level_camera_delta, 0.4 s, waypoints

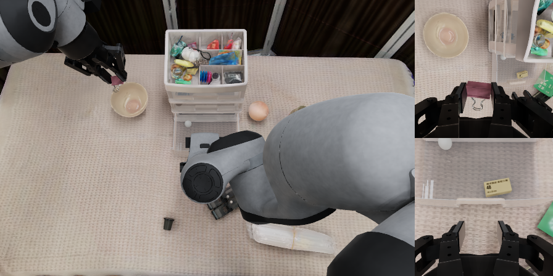R -12 785 230, 1 93 37, 100 -1 0, 40. L -222 559 377, 26 97 -1, 97 -26 -1, 30. Camera 839, -1 93 37, 100 1 0

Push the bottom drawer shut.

R500499535506500501501 L499501498500500500484
